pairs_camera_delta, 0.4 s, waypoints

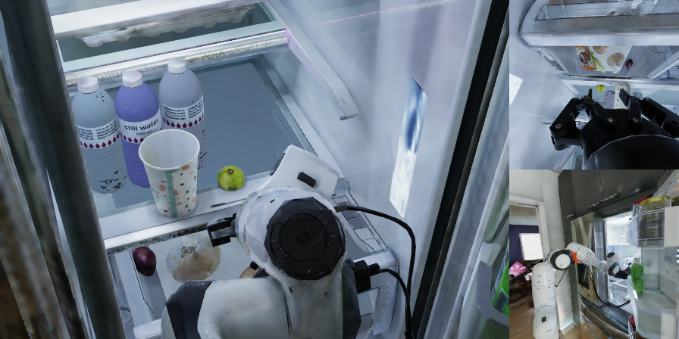R 3 63 917, -12 0 99, -96 25 -11, 66. Camera 950, -1 -74 -68

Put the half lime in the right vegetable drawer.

position x=-17 y=-35 z=+89 rotation rx=+1.5 ry=-10.3 rz=-2.2 grip=-1
